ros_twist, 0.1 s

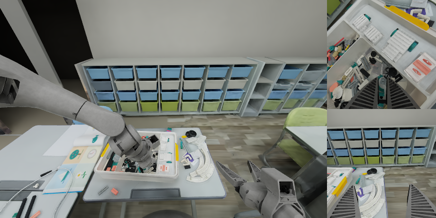R 334 -254 213, 92 1 -38, 2 -100 0, 119. L 434 108 73, 38 -11 -92, -73 -64 -22, 17. Base. Camera 45 26 666, 84 1 -55, 1 -100 0

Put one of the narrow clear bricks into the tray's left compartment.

right_twist: {linear: {x: 0.000, y: 0.000, z: 0.000}, angular: {x: 0.00, y: 0.00, z: 0.00}}
right_gripper: {position: 0.119}
left_twist: {linear: {x: 0.009, y: -0.006, z: -0.018}, angular: {x: -0.01, y: -0.02, z: 0.00}}
left_gripper: {position: 0.016}
cmd_vel: {linear: {x: 0.000, y: 0.000}, angular: {z: 0.00}}
